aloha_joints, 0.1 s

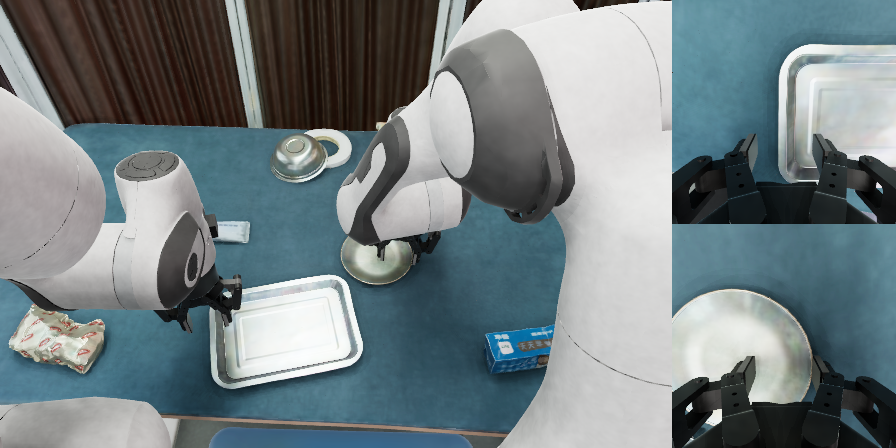R joints 19 20 -3 -139 2 159 -23, 473 -118 22, 1 0 -100, -14 -99 0, 50. L joints 8 -17 -23 -173 -17 154 -58, 290 196 82, -4 -1 -100, 24 -97 0, 50. Camera -113 -39 819, 63 4 -77, 4 -100 -2
[0.134, -0.292, -0.397, -3.013, -0.289, 2.686, -1.005, 0.58, 0.332, 0.344, -0.050, -2.423, 0.038, 2.772, -0.401, 0.59]

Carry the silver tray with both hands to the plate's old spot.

[0.134, -0.293, -0.397, -3.015, -0.291, 2.686, -1.003, 0.59, 0.370, 0.362, -0.057, -2.381, 0.029, 2.745, -0.335, 0.59]
